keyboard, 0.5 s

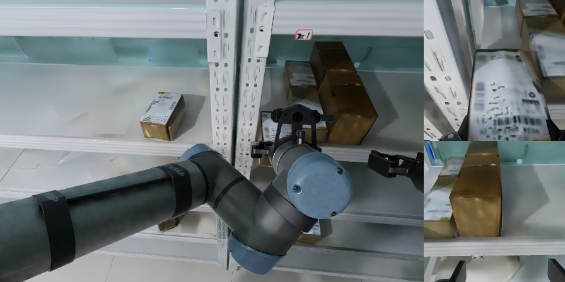R 369 426 328, 9 57 81, 99 0 -11, 87. L 148 473 403, 7 64 77, 100 0 -9, 76. Camera 530, -2 75 66, 100 3 0

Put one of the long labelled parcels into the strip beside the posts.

L> d2 f5 w19 x40
